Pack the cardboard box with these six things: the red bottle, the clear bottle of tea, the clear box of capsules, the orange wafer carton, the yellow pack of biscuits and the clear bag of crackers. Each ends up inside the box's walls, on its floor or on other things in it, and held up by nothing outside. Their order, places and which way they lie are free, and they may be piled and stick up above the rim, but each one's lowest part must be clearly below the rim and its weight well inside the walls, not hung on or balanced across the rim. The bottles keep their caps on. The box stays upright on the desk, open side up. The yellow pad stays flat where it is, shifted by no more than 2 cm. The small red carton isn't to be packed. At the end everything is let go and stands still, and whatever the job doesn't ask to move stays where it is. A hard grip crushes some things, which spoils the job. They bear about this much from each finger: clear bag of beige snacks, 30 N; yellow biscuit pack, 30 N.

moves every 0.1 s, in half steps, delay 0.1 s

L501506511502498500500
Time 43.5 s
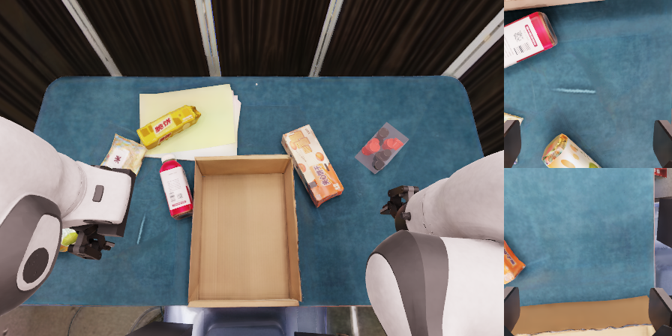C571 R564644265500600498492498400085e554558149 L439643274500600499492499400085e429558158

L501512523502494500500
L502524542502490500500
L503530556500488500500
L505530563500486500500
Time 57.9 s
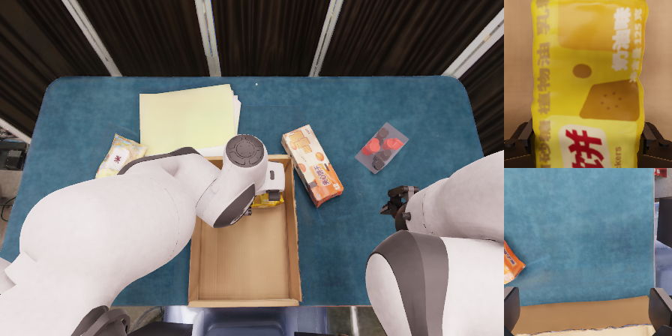C571 R564644265500600498492498400085e554558149 L499712301500600499501499400054e451566236

L502512500
L500504502
hold
hold
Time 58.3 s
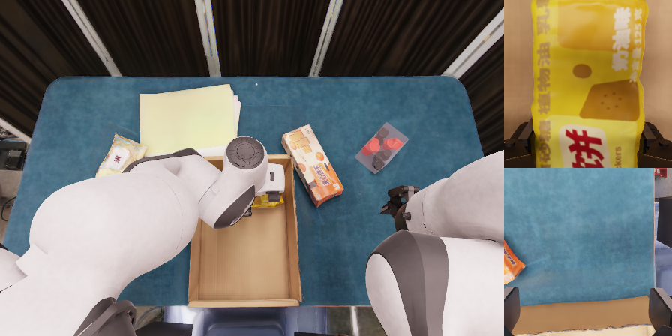C571 R564644265500600498492498400085e554558149 L499713301500600499501499400054e452567237

hold
L502502500502500500512
L502500500502500500512
L500500500500500500509
hold
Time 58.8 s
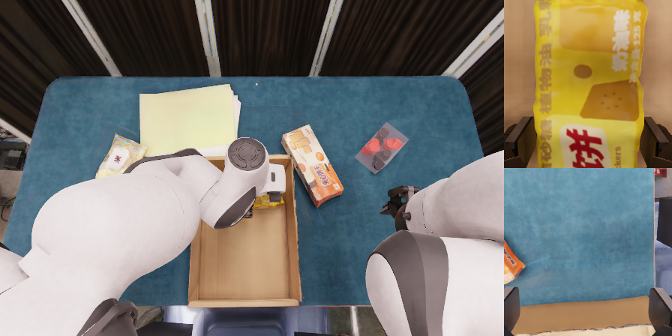C571 R564644265500600498492498400085e554558149 L499713301500600500501500400067e452567237

hold
hold
hold
hold
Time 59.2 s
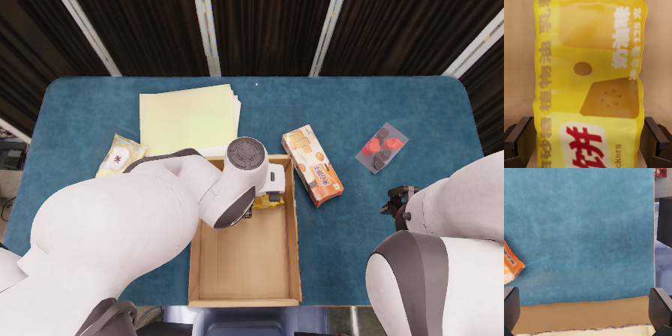C571 R564644265500600498492498400085e554558149 L499713301500600500501500400067e452566237

hold
L498480500
L498460500
L488420499500508498500
L480398499499516496500
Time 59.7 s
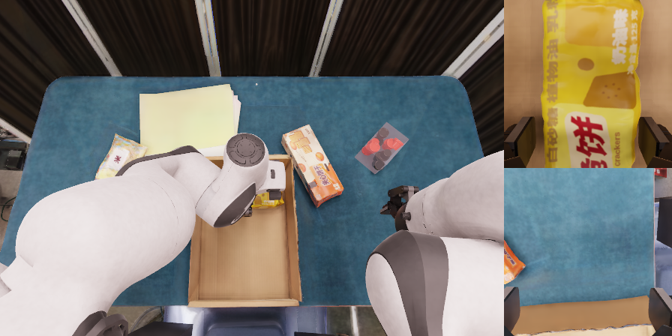C571 R564644265500600498492498400085e554558149 L499707301500600500500500400067e450564233

L463392501498524491500
L456400502499530489500
L452428501499532487500
L452446501499534487500
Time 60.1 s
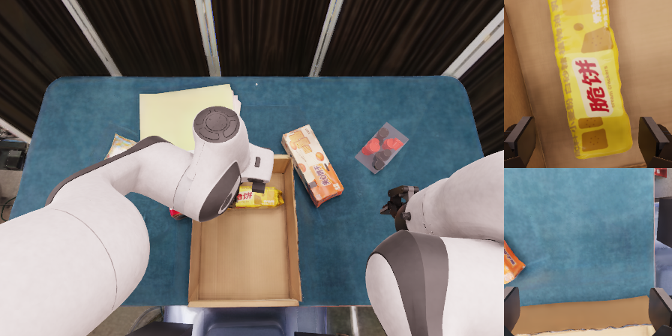C571 R564644265500600498492498400085e554558149 L490684303507600499477501403067e442555218

L454468501499534485500
L452478503501534486500
L452490503501536486500
L452494503499536485500
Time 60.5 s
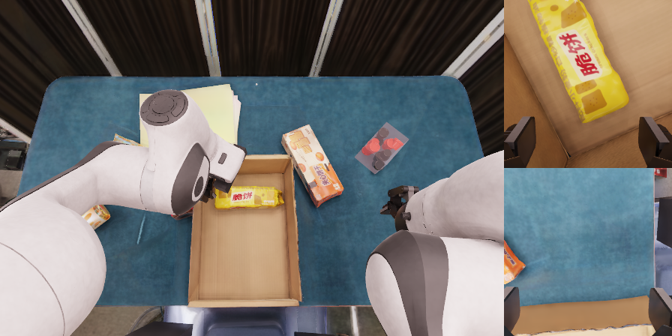C571 R564644265500600498492498400085e554558149 L480679303517599496452505412067e439553212

L453500505499534485500
L451500506499534485500
L453504505498536485500
L453508505498536485500
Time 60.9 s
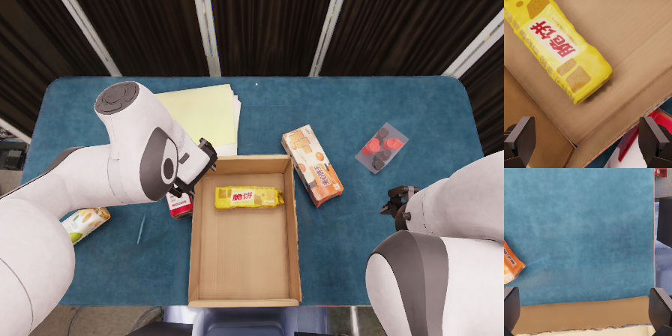C571 R564644265500600498492498400085e554558149 L470679304525596490431511428067e436553213

L453512507498536485500
L453512505495536486500
L457512506492534490500
L463510507493528494500
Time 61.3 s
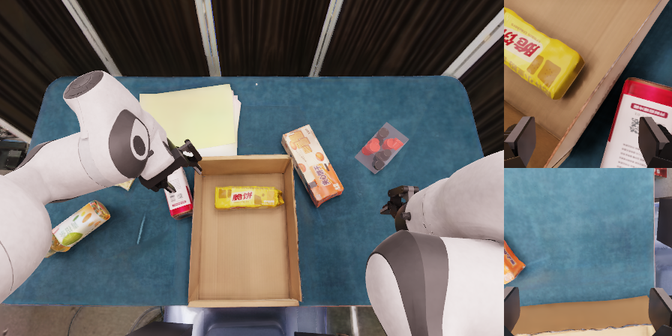C571 R564644265500600498492498400085e554558149 L460681305531593479416517448067e434555219

L472510505495522497500
L485504502497512497500
L485504502496510499500
L484504500496512499500
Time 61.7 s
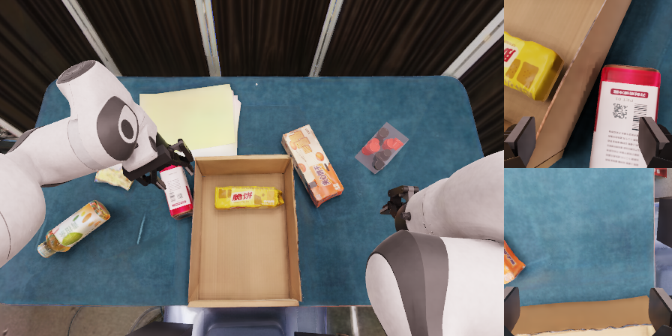C571 R564644265500600498492498400085e554558149 L456683305531591473411518458067e433557224

L481506501496512499500
L481506503496510499500
L483504502496510501500
L485504502496510499500
